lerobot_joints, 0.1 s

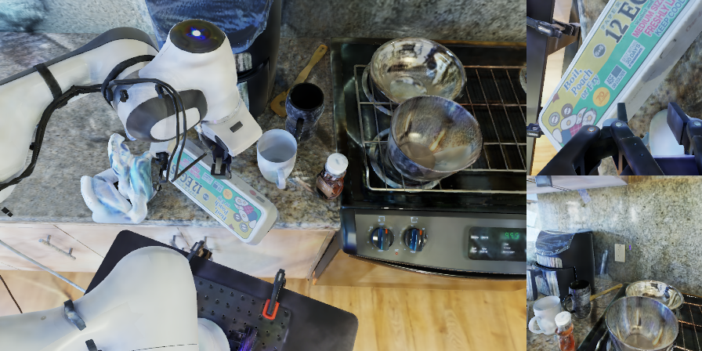R joints -64 -74 74 -154 67 99 37, 356 59 120, 0 -3 -100, 97 24 -1, 42. Camera 32 -130 798, 43 14 -89, 32 -95 0
{"j1.pos": -63.7, "j2.pos": -73.6, "j3.pos": 73.6, "j4.pos": -154.2, "j5.pos": 66.7, "j6.pos": 99.3, "j7.pos": 37.3, "grip.pos": 48}

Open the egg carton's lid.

{"j1.pos": -67.3, "j2.pos": -67.2, "j3.pos": 76.8, "j4.pos": -150.5, "j5.pos": 66.9, "j6.pos": 103.3, "j7.pos": 13.6, "grip.pos": 48}
